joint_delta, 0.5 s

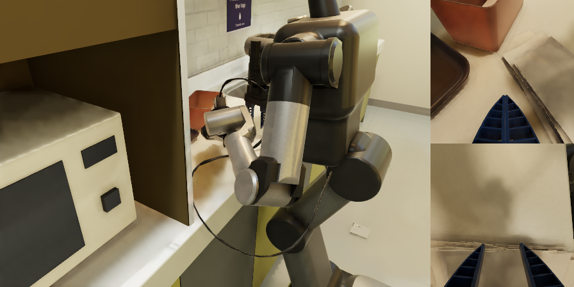R joints -67 -61 65 -134 -75 87 104, 248 -136 49, 0 -1 -100, -96 28 0, 46. L joints 1 30 -26 -134 -150 -56 -79, 329 15 40, 53 -63 -57, -76 -64 0, 0. Camera -229 878 554, 48 -74 -47, -84 -55 0

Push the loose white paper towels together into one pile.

R546513536516569478540499 L519473462552463552524500
